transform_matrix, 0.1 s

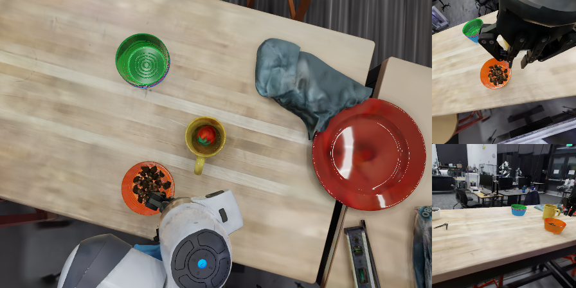R 362 -59 99, 6 19 -98, -38 -90 -20, 31. Camera 455 -133 823, 5 0 -100, 5 -100 0
matrix: 0.924 -0.376 0.064 0.362 -0.382 -0.905 0.190 -0.059 -0.013 -0.200 -0.980 0.099; gripper: 0.031

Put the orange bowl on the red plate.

matrix: 0.932 -0.353 0.085 0.366 -0.364 -0.906 0.217 -0.055 0.001 -0.233 -0.973 0.099; gripper: 0.032
